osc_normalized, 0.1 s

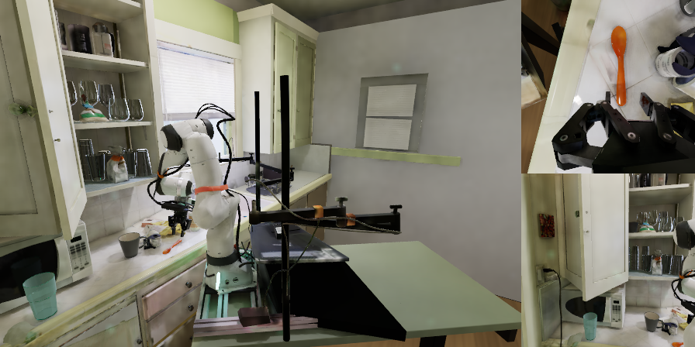R 261 -369 50, 13 22 -97, 91 -41 3, 54. Camera -94 1001 715, -7 -97 -23, -100 8 0

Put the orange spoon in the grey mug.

[0.000, 0.003, -0.024, 0.000, 0.000, 0.000, -0.25]
